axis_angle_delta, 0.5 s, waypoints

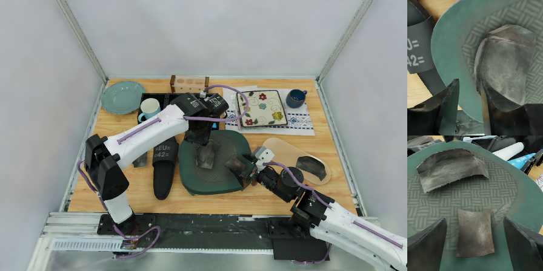R 183 -95 172, 66 73 -15, 75 -66 7, 63. L 260 53 185, 38 2 -93, -26 -96 -12, 26. Camera -112 13 856, 51 2 -86, 2 -100 -1

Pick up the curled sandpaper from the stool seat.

right position: 0.7 0.6 -0.9; rotation: -0.59 0.65 0.48 0.8; gripper: 6.3
left position: -0.8 0.0 -0.9; rotation: -0.26 -0.13 -0.96 0.4; gripper: 2.7
